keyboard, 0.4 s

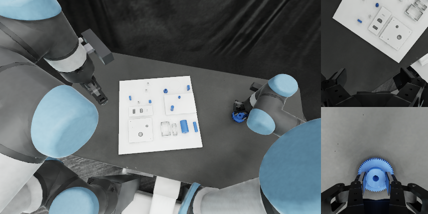R 385 727 253, 0 100 0, 87 0 -50, 31. L -198 435 228, -2 100 1, 65 2 -76, 85. Camera 758, 0 93 37, 100 0 0

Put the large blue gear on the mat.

R> z14
